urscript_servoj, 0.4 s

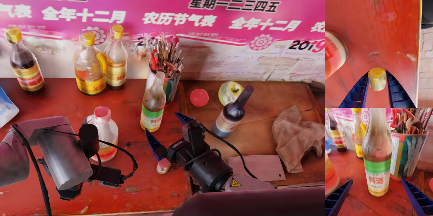R joints -19 -23 61 -92 65 33 1, 417 54 82, 84 49 -22, 50 -87 0, 101. L joints -44 81 -73 -121 54 56 127, 282 290 32, 13 -2 -99, -98 17 -13, 31. Camera 9 218 825, 52 -19 -83, -10 -98 16
servoj([-0.3324, -0.4029, 1.0652, -1.6117, 1.1269, 0.5734, 0.0182]) # right
rq_move(2) # right
servoj([-0.7717, 1.4127, -1.2759, -2.1166, 0.9404, 0.9781, 2.2116]) # left
rq_move(177) # left

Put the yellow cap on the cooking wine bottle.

rq_move(1) # right
servoj([-0.7738, 1.4168, -1.2687, -2.1217, 0.9415, 0.9792, 2.2095]) # left
rq_move(255) # left
